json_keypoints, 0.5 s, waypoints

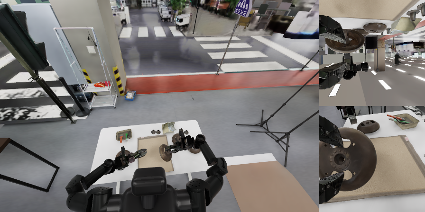R 414 -149 142, 0 69 -72, -2 -72 -69, 57. L 411 49 181, 37 -93 0, 0 0 100, 45. Camera -67 -39 1278, 69 -4 -73, -5 -100 0
{"right": {"points": [413.6, -231.7, 229.2, 414.8, -121.1, 168.9, 412.9, -176.5, 115.9]}, "left": {"points": [366.6, 160.1, 181.0, 411.1, 48.7, 214.1, 411.4, 48.6, 148.7]}}

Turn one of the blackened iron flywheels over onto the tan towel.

{"right": {"points": [414.3, -166.7, 196.2, 414.3, -45.5, 190.8, 414.0, -52.2, 156.0]}, "left": {"points": [366.6, 160.1, 180.7, 411.0, 48.8, 214.1, 411.3, 48.6, 148.2]}}
